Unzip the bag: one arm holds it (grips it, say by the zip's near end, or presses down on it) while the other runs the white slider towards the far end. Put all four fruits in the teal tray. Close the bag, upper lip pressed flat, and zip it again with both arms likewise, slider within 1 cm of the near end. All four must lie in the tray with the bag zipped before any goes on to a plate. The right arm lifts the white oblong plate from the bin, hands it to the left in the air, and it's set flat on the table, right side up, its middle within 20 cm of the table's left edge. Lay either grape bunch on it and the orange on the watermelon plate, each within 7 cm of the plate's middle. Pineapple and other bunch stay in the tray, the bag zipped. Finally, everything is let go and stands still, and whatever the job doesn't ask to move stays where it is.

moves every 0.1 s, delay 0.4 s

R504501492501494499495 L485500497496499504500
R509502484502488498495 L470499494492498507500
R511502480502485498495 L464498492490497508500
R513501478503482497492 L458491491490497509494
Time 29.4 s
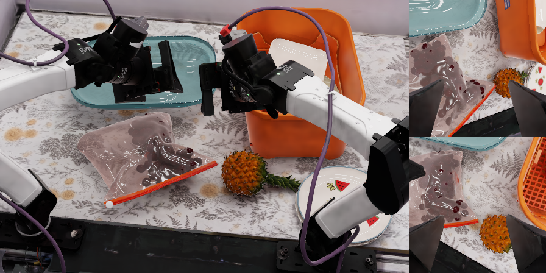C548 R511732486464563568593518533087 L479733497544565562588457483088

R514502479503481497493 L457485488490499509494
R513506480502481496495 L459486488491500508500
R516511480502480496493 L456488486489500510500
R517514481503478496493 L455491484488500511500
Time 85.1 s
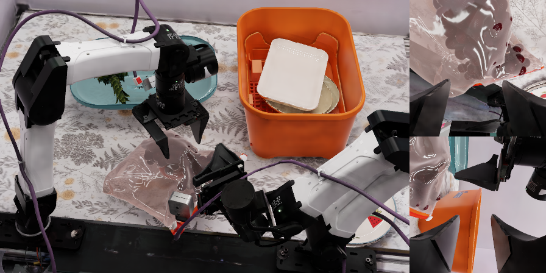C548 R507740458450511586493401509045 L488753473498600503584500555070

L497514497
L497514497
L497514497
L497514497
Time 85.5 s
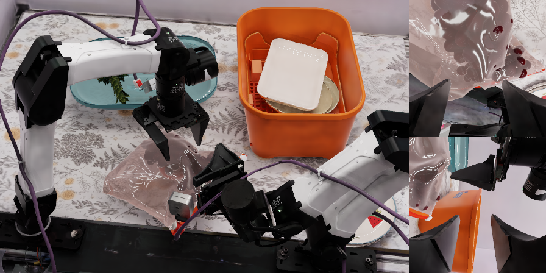C548 R507740458450511586493401509045 L488754473498600503584500555070

L497514497
L497514497
L497514497
L497514497
L497514497
L497514497
L497514497
L497514497
L491513497500505502500
L484513497501509502500
L478513497501514502500
L472512498500517504500
L468513498500519506500
L463514499499520507500
L465512499500519507500
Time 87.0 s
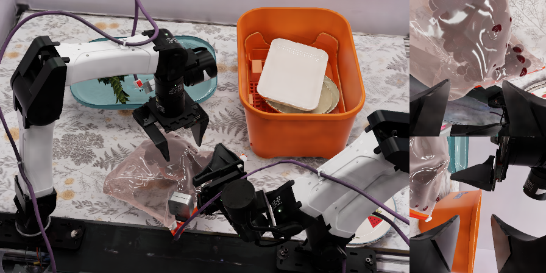C548 R507740458450511586494401509045 L488754473503600505587495549070

L466511498500518507500
L465511497499516509500
L466511495499512510500
L465510494498510511500
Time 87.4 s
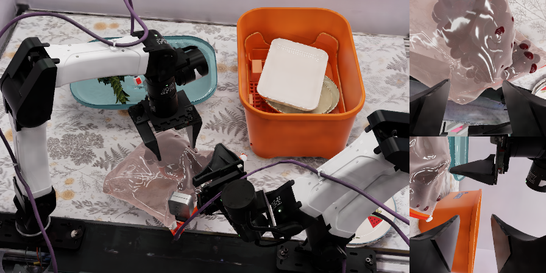C548 R507740458450511586494401509045 L484755473506600506593492535071

L463510493498509511500
L461510493498510511500
L460510492498510511500
L462510492498509512500
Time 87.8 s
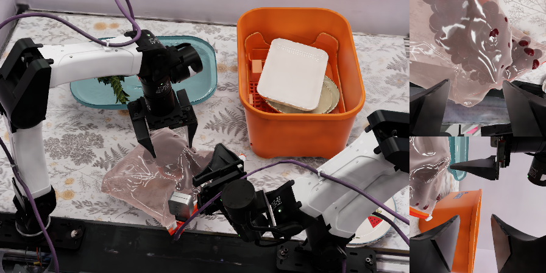C548 R507740458450511586494401509045 L483755474508599507596490526071

L466510492497507512500
L469510491497505512500
L470510491497503512500
L470510491497502512500
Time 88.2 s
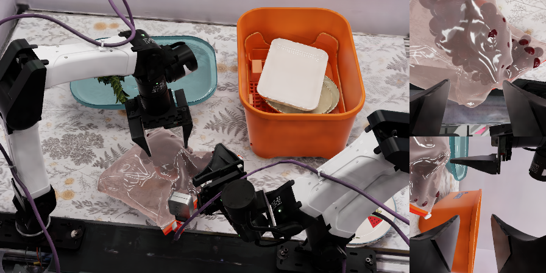C548 R507740458450511586494401509045 L480754475509599508598489519071

L470510491497502512500
L471510491497502512500
L473510492497502512500
L476510492497501511500
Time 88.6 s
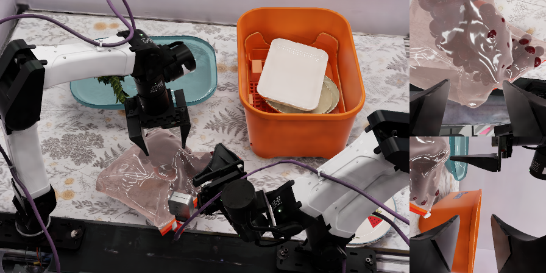C548 R507740458450511586494401509045 L480754475510599508598489517071

L477510493497501511500
L478509493496501511500
L478509493496501511500
L479509493496500511500
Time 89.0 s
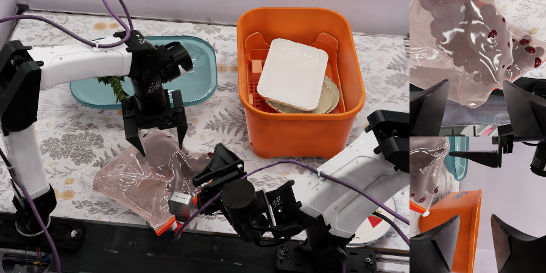C548 R507740458450511586494401509045 L478754475509599508598490515072

L479509493496500511500
L479509493496500511500
L479509493496500511500
L479509493496500511500
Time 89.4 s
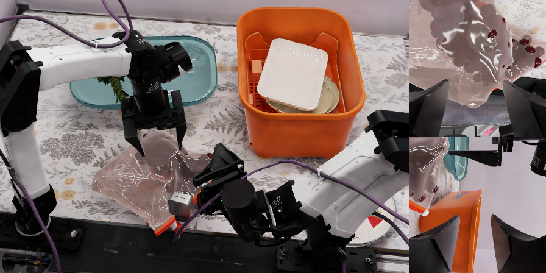C548 R507740458450511586494401509045 L478755475509599508598490515072

L479509493496500511500
L479509493496500511500
L479509493496500511500
L479509493496500511500
L500500500500500500500
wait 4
R508511505496501498500 L498488501
R516521511492501496500 L498476503
R521530515489501494495 L490474515498495501494
R524536517487501492495 L488475529496490500494
R518535512489500491495 L494481533497488497495
R515535509489499491495 L496486537496488495493
R513535508489499491495 L498488537497489494493
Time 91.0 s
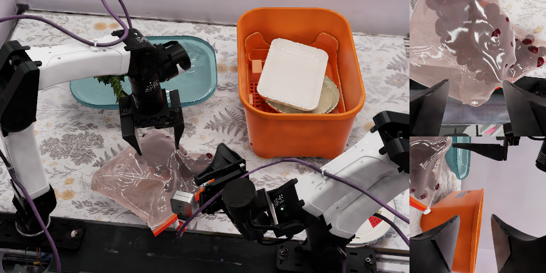C548 R511742461451516586494401515043 L473751476503600506599496517068

R514533509488499492500 L499488541497488493495
R510532507489500494500 L498489545497486492493
R506532504489499495500 L499490545497486492493
R502532501490499495500 L500490542497487492495
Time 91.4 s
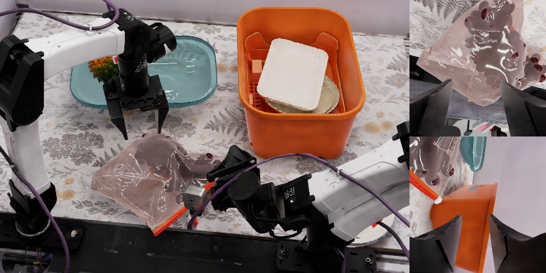C548 R515750465453525585488403522037 L466750484497600501596502528060

R500535502490499495495 L503497538498489492500
R499533502491500497495 L506503531500491492500
R497527502492500499495 L510506525501494491500
R495515501495500503500 L515507520503496491500
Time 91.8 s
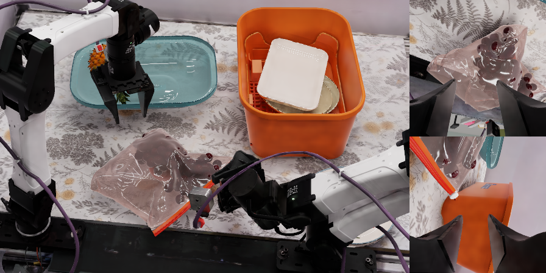C548 R518759467456537582481407532036 L457751498494600494590508544054

R494503500497501506500 L519508517504497490500
R495498500498501507500 L522509515505498490500
R497498501499501505500 L522510514505498490500
R497498501499501504500 L522509515506498490500
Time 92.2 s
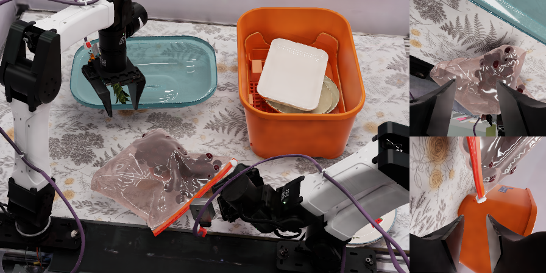C548 R519768467460546579473411538031 L454753502493599489587511548054

R497498501499501504500 L522508516506498490500
R498499501499501503500 L522508516506498490500
L522508516506498490500
L522506515506498490500
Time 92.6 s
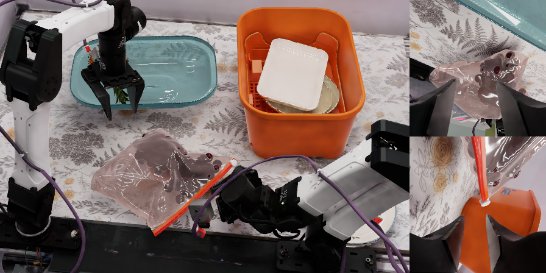C548 R518768467458545579476411538031 L454757502493599489587512548054

L522503515506498490500
L522500516506498490500
L522499516506498490500
L521498515505498490500
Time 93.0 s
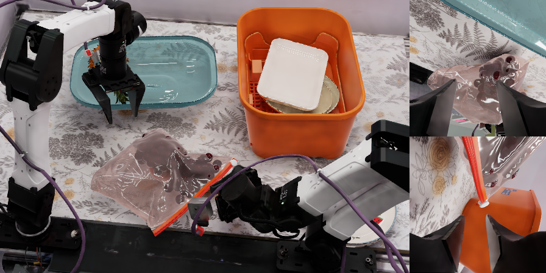C548 R518768468458545579479411539031 L454760502493599489587511548054

L521498514505498490500
L519498513505498491500
L515497511504498493500
L511497509503498496500
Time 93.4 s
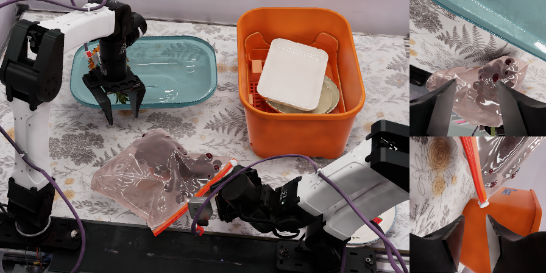C548 R518768468458545579479411539031 L455760503495599490587509548054

L507497506502498498500
L503497504
L500497502
L499498500
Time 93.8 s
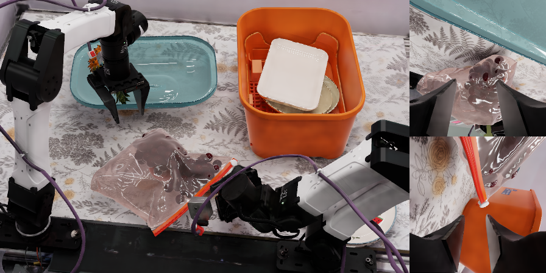C548 R518768468458545579479411539031 L458761504501600492587503549054

L499498500
hold
hold
R491500504500500500495 L499506500
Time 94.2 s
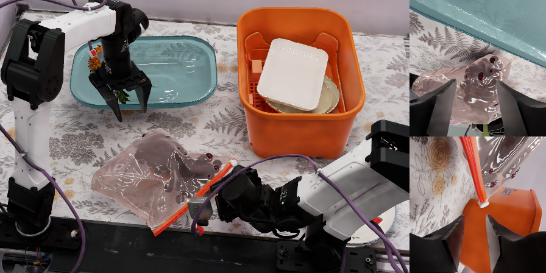C548 R518768468458545579479411539031 L459760506502600493586502550054

R482501508500500500495 L499513500501501500500
R476500511500500500493 L499519500
R472497513 L497525498
R472493510502499504500 L497527496
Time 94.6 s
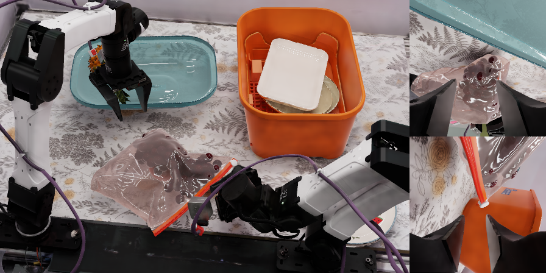C548 R518768468458545579479411540029 L459760506502600493586501551054

R471490507503499506500 L497528497
R471492501503500505500 L497522497
R471491499503501505500 L497517497
R473491494503503505500 L497512497
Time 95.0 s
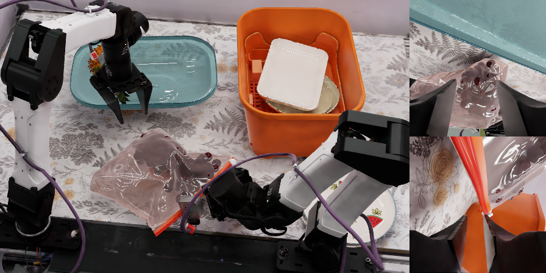C548 R513770471462548579476412541024 L459764506503600494586500551054

R476491491504504505500 L497510495
R481492487504506505500 L496509494498502502500
R487493486504507504500 L495509493498502502500
R492494483505509503500 L495508494498502502500
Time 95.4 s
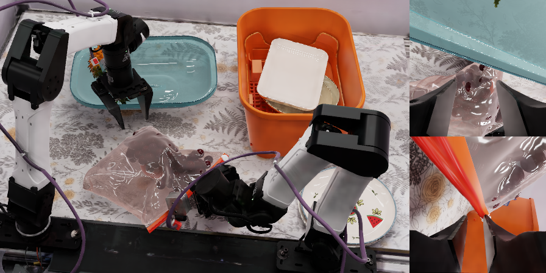C548 R506770472462547580477412541024 L459767507504600495586499551054

R495494482505509502500 L497505496
R502494479504508501512 L498502498
R511493478504507501512
R515492477505505500520
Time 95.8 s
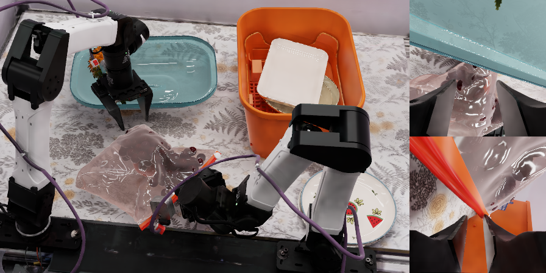C548 R500769468462544582481410539024 L459769506503600495586500551054

R514490478507503501512
R505484480511499503508
R498481484514497505500
R495481488515496506500
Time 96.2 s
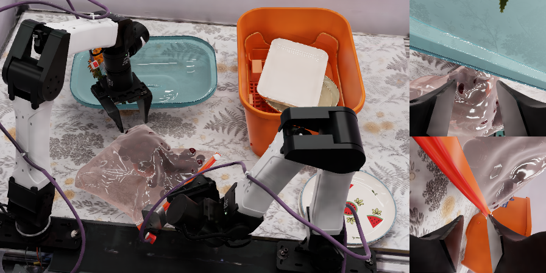C548 R498770461464542583484409539037 L459770506502600494587501550054

R499486494513498504500
R502490496512499501500
R502490495512499501500
R501490494511498501500
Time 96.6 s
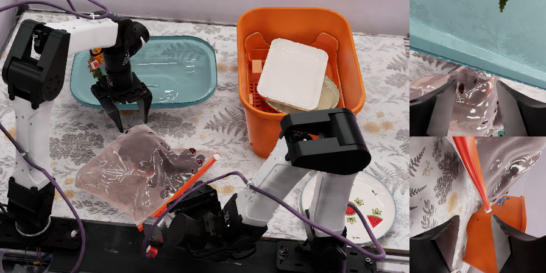C548 R496766454457535584488406533045 L459770506502600494587501549054

R503492494511498500500
R503492495510498500500
R502491495510499501500
R503492494509498500500
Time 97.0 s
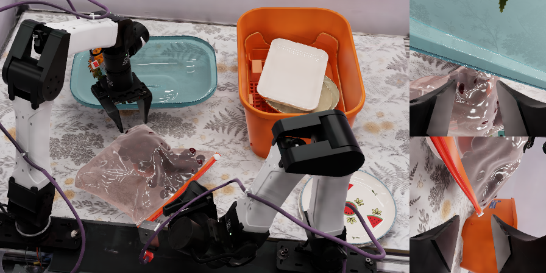C548 R493764453454527584490404525045 L459770506502600494587501549054

R505493496507500500500
R507495497506500499500
R509497499504501498500
R510500499504501497500
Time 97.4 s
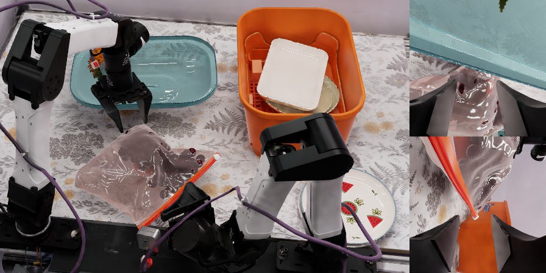C548 R491762451450520584492402518045 L459770506502600494587501549054

R511501499504501496500
R511501499503501497500
R509502499503501497500
R505501499502501498500
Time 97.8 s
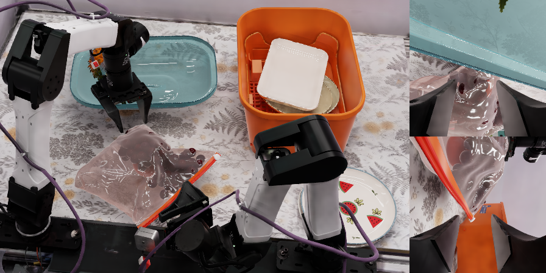C548 R490761451449517584494402517045 L459770506502600494587501549054

R503500500
hold
hold
hold
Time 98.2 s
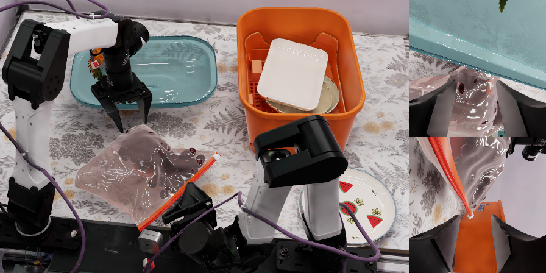C548 R492761451450516585492401514045 L459770506502600494587501549054

hold
hold
R489507494496499498495
R480513488493498496495
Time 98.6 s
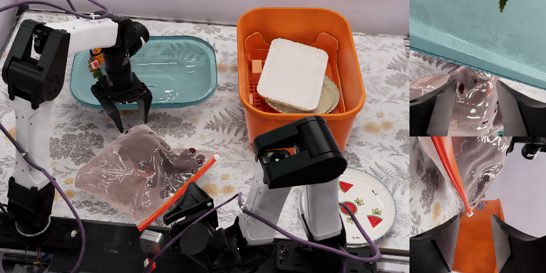C548 R493761451451516585491401513045 L459770506502600494587501549054

R470518483491497495495
R463520481489496495490
R468521490491496494495
R473517500493497495490
R476511506495498497490
R474506509496499499495
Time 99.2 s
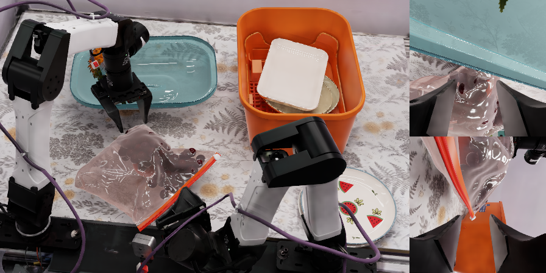C548 R487764447450521584489402518038 L459770506502600494587501549054

R470502507497500501494
R467500502498500502500
R466499499499501503495
R466499499499501503500
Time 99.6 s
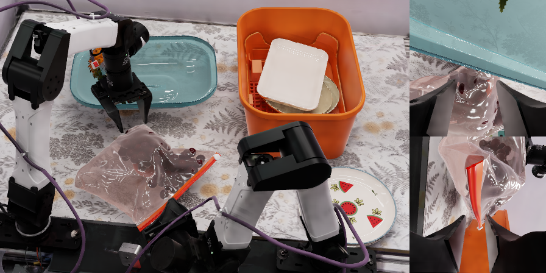C548 R482768447451526583484404521026 L459770506502600494587501549054

R468500500499502502500 L500500497
R469500501 L499500497
R482500493499501501510 L499500496
R496500486498501500511 L499499497
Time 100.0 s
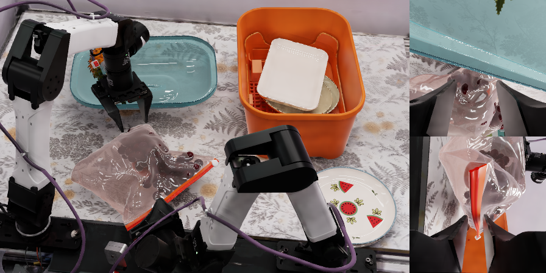C548 R473768447452524584486403520022 L459770507502600496587500549054

R509499483499500500517 L500499496
R516496482500501501510 L500500497
R525488495501501503508 L500500498
R535483510502502504500
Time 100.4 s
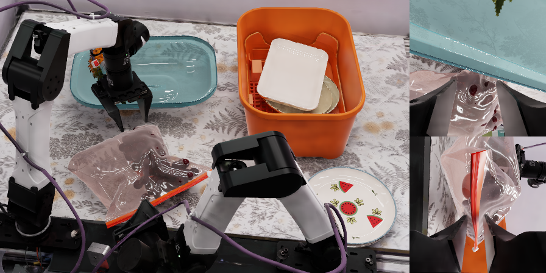C548 R469768446453524585486403520031 L459770507502600496587500549054

R540481521503503505500
R532480520503502507500
R523481518503502507500
R513484514502502507500
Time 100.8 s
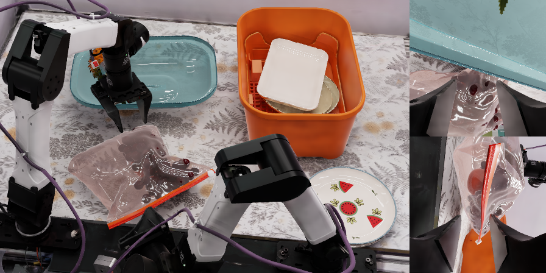C548 R476769442451525583483403519041 L458770506502600495587501549054

R509485512502502506500
R508486511501502506500
R510487511501502505500
R509488511501502505500
